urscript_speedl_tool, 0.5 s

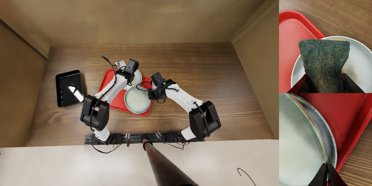R 76 829 237, -32 95 1, 95 32 5, 3. L -108 780 392, -24 82 53, 85 -8 51, 37. Camera 896, 0 95 31, 100 0 0

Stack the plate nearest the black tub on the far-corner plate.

speedl(in_tool([0.003, 0.002, 0.010, 0.00, 0.01, 0.01]), a=5) # right
rq_move(255) # right
speedl(in_tool([0.000, 0.000, 0.000, 0.00, 0.00, 0.00]), a=5) # left
rq_move(164) # left
